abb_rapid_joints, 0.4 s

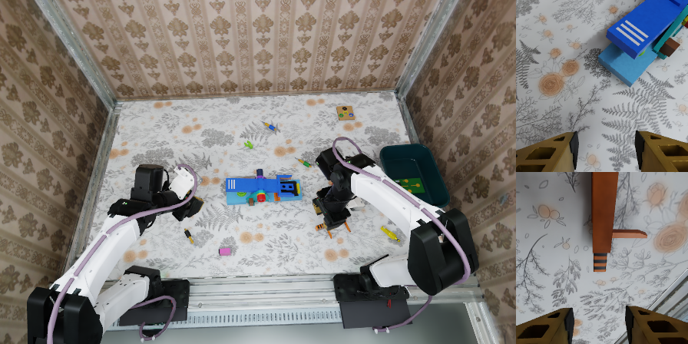R joints 22 80 54 -65 -13 93, 179 -183 98, -11 19 -98, -93 -35 4, 36. L joints -15 58 34 -28 22 25, 249 186 126, 47 -49 -74, -70 -71 2, 39. Camera -138 -9 939, 49 1 -87, -3 -100 -2
T_ROB_R: MoveAbsJ [21.9,79.6,53.5,-65.3,-13.1,93.1], vmax, fine, tool0;
T_ROB_R: g_MoveTo 36.0;
T_ROB_L: MoveAbsJ [-15.0,58.0,34.3,-28.4,22.2,25.0], vmax, fine, tool0;
T_ROB_L: g_MoveTo 39.2;

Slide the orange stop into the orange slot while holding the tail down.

T_ROB_R: MoveAbsJ [23.0,76.6,50.9,-62.7,-11.7,96.6], vmax, fine, tool0;
T_ROB_R: g_MoveTo 36.5;
T_ROB_L: MoveAbsJ [-13.2,57.7,36.7,-26.8,27.3,28.0], vmax, fine, tool0;
T_ROB_L: g_MoveTo 38.7;
